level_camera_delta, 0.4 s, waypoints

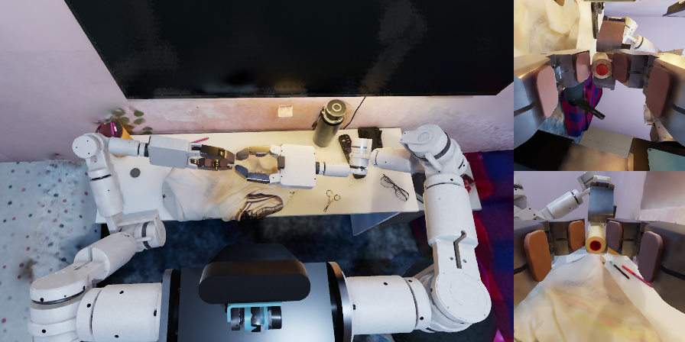R -67 1003 415, -99 -9 4, 4 -1 100, 26. L -83 1008 419, 96 26 -4, 26 -96 0, 27. Camera 1181, 0 93 36, 100 0 0

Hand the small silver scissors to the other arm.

R502500499500501499510 L500500500500500500499
